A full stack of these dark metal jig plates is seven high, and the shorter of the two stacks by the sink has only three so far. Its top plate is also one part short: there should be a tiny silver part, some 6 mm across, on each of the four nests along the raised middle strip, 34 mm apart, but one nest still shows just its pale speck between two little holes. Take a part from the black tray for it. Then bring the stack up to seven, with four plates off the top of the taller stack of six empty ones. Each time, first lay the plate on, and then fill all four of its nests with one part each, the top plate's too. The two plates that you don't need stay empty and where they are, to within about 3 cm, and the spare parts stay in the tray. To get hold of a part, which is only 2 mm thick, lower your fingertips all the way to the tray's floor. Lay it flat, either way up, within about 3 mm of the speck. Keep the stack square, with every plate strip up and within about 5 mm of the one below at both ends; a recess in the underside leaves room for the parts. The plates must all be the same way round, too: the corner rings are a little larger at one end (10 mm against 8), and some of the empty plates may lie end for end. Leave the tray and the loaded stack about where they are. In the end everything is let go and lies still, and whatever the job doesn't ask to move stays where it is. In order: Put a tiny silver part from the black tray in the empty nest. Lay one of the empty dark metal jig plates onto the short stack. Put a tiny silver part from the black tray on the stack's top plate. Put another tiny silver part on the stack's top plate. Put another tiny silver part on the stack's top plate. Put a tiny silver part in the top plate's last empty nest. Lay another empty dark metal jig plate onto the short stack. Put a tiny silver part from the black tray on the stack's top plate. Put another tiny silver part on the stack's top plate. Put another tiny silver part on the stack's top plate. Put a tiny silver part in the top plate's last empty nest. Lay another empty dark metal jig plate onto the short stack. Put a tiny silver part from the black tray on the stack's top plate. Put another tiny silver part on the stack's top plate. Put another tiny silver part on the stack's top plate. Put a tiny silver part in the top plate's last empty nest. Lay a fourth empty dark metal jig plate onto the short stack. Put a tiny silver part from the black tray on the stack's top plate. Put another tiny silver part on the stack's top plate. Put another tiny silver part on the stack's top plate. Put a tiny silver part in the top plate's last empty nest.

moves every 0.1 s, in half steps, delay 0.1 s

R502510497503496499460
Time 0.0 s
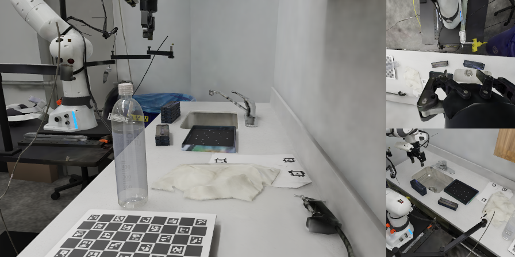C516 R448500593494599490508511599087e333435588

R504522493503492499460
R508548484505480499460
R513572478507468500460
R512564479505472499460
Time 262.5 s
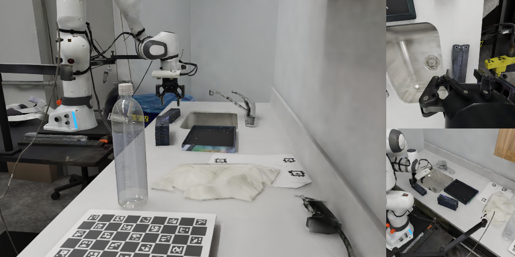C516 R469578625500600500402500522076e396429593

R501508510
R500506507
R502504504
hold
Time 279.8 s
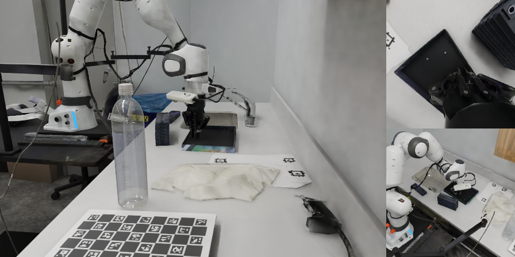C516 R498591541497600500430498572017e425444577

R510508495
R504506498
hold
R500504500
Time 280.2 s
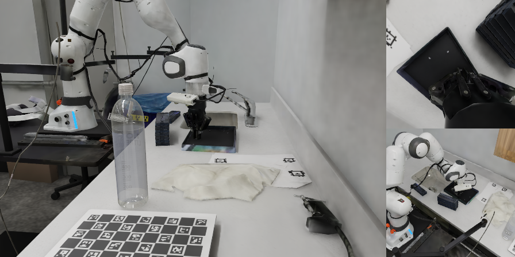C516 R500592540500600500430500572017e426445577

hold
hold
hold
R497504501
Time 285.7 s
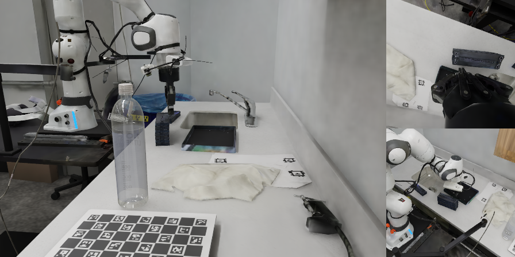C516 R475566533501600499484501599005e390428573

R453504504502516504495
R461502502501512503495
R471502501500508500495
R480504502
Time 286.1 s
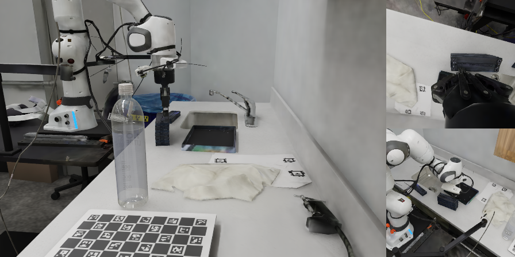C516 R470568534500600500491500600005e389427573

R483506501
R486504501
R486502501
R488500500
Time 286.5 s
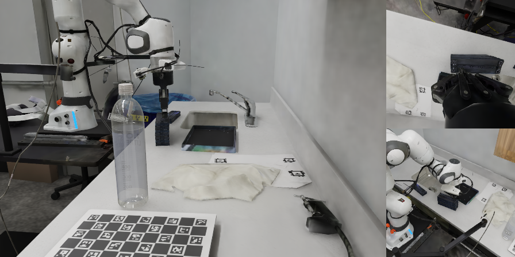C516 R469569534501600500491500600005e389427573

R489498503
R489496503
R489496503
R489496503
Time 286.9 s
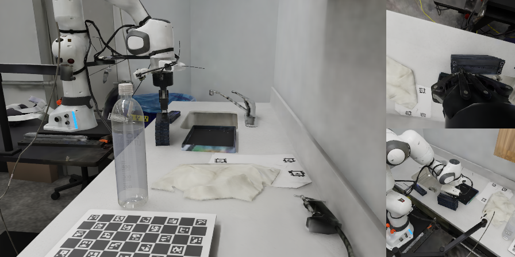C516 R469570533500600499491501600005e389427573

R489494503
R491494504
R494494506
R498492508
R499492509
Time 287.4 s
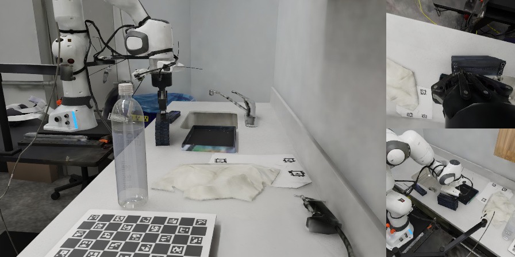C516 R468570533500600500493500600005e389427573

R498494508
R497496505
R496500500
R497502498
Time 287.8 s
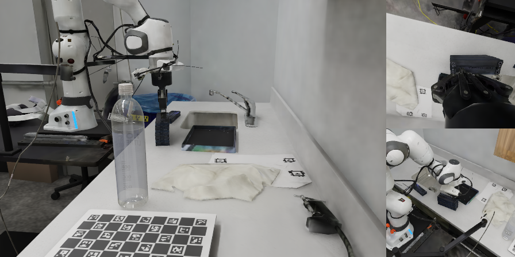C516 R468569534501600500493500600005e388427573

R498504496
R499506497
R499506497
R499506497
R500506496
R500506496
R500506496
R500506496
R500506496
R500506496
R502506497
R503504495
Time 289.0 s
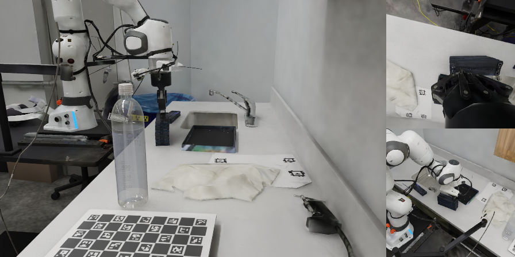C516 R467570534500600501493500600005e388427573

R505502496
R507500497
R507498497
R507498497
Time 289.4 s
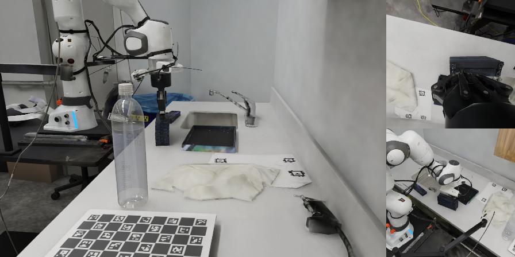C516 R467571534500600500493500600005e389427573

R504498498
hold
hold
hold
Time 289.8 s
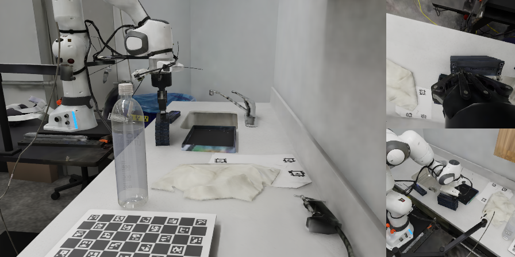C516 R468570534500600500493500600005e389427573

hold
R500500500500500500514
R500500500500500500512
R500500500500500500511
hold
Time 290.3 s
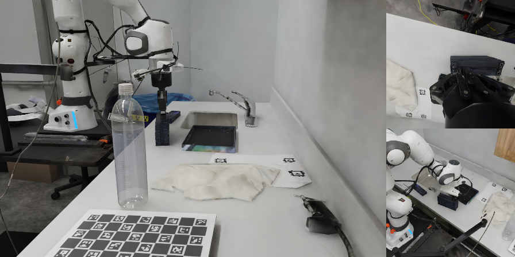C516 R468570534500600500493500600016e389427573

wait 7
R500490500
R500480500
R517460494
R532444489
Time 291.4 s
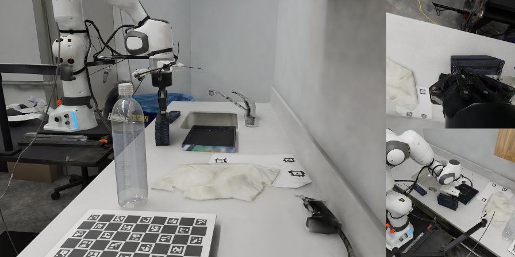C516 R469570533501600500493500600017e389427573

R547464484
R559492479
R561522480
R566550479503502507500
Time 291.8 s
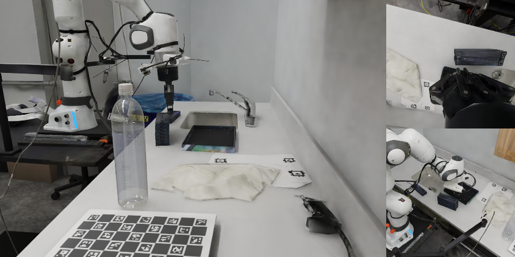C516 R476565530503600499492501600017e391428573

R570566477502502508500
R571570475500500507500
R573574472
R570574469
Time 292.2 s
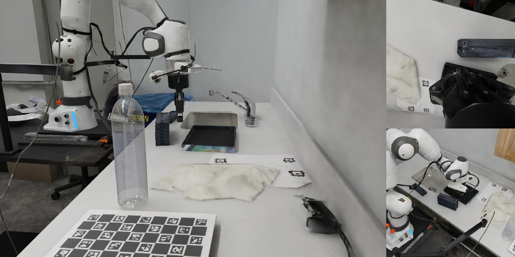C516 R485572528501600500493501600017e406433574

R565570469
R549552476
R539548481
R531540488
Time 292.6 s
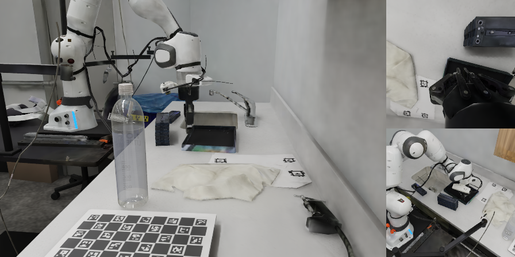C516 R492581524499600499492501600017e418440574

R526536492
R522532495
R516522496
R513518498
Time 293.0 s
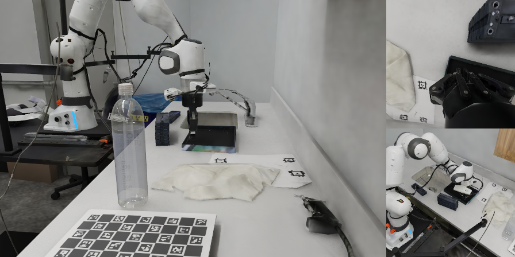C516 R495587523499600498492501600017e424444573

R510516499
R509512501
R507508500
R507506500
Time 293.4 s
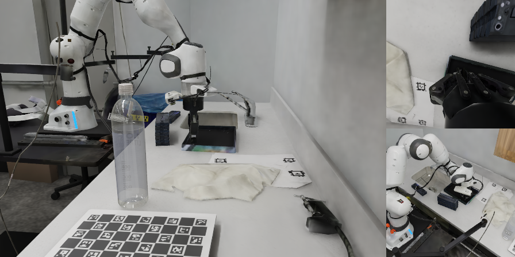C516 R496590522499600498492501600017e426446573

R506504501504504498500
R506504501504504498500
R506502501
R506502501
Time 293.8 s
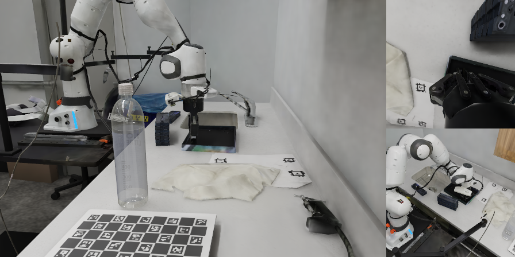C516 R496591522499600499492501600017e427447573

R508502502
R508502502
R506502501
R506502501
R506502501
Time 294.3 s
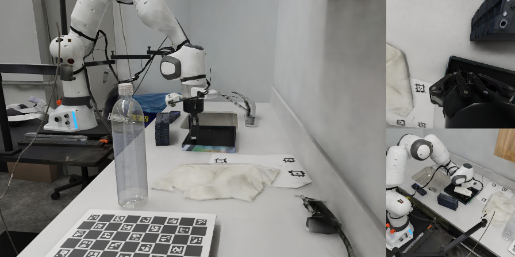C516 R496592522498600499492501600017e427447572

R506502501
R506502501
R504504500
R504504500
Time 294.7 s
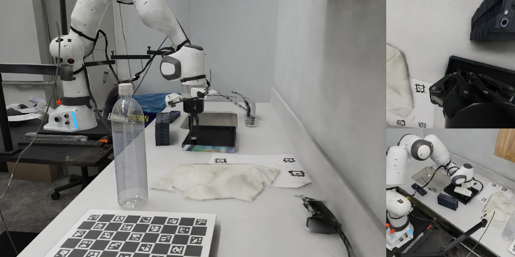C516 R496592522499600499493501600017e427447572

R503504502
R503504502
R503504502
R502504501
R502504501
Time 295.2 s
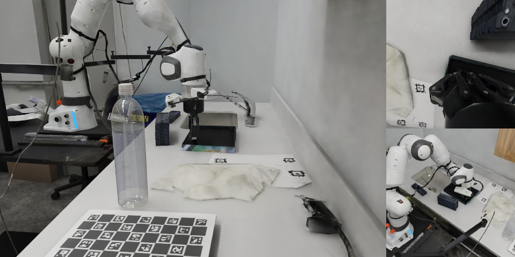C516 R497592522499600500493500600017e427447572

R502504501
hold
hold
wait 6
R499504502500500500483
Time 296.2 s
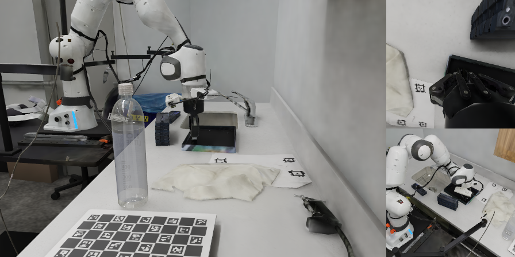C516 R497592522500600500494500600017e427447572

R499504502500500500483
R498504499500500500486
R496504495500500500495
R494504494
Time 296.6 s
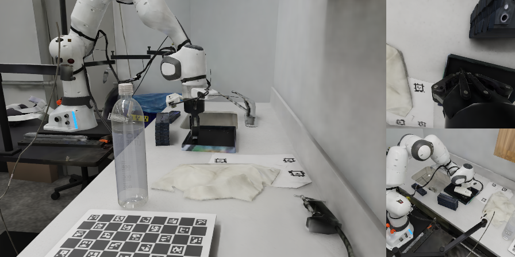C516 R497592523500600501493499600003e427447572

R494502494
R494502494
R494504494
R494504494
R494502494
R494504494
R494504494
R494502494
R494502494
R494504494
R494502494
R494504494
R494504494
R494502494
R494502494
R494504494
R494504494
R494502494
R494502494
R494490494
R494476494
R488438500
R482400503
R454366522
R424344545
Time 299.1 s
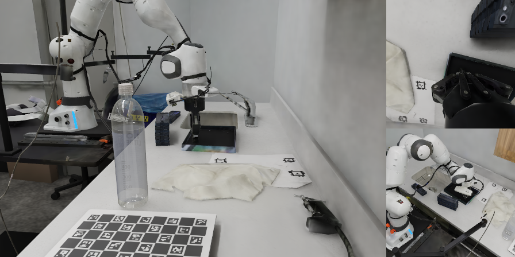C516 R498588522501600500493500600003e425445572

R421374550
R394386572
R376398582
R391424570502502504497
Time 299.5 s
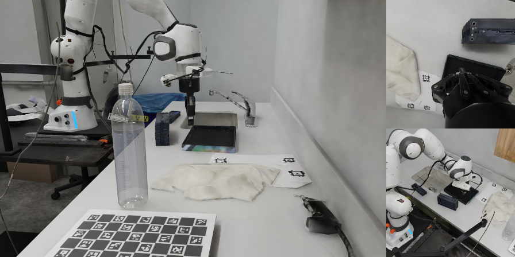C516 R492573526502600499492501600003e411436574

R392434571
R393442569
R392448568504502505497
R406454560
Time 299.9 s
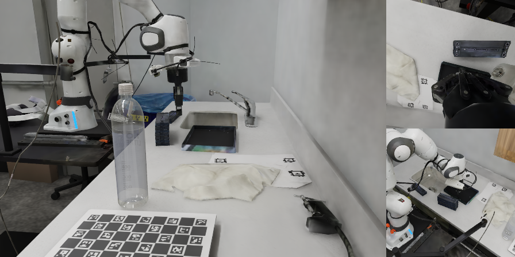C516 R482566533501600498492502600003e396429574

R419478554
R431498545
R440514538
R451518531
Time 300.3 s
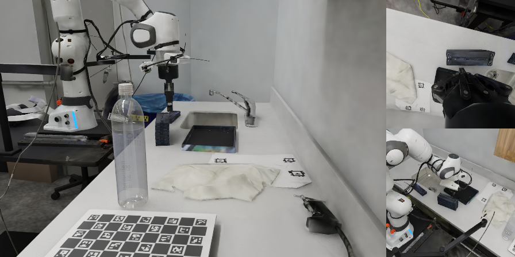C516 R473564539500600500492500600003e387427574

R461512526
R472510520
R478508517
R482510515
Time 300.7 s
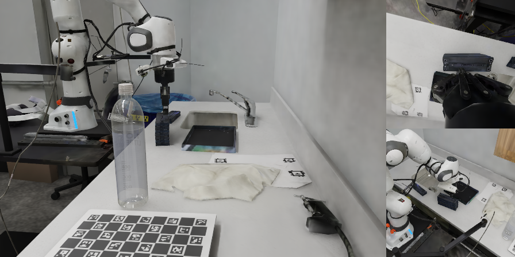C516 R470568541500600501492499600003e386427574

R483508513
R486506512
R486504512
R487500511
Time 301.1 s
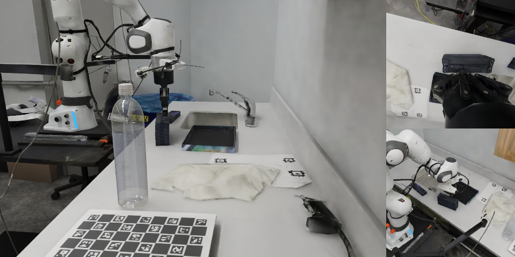C516 R469569541500600500492500600003e387427574

R487500513
R487498513
R487498513
R487498511
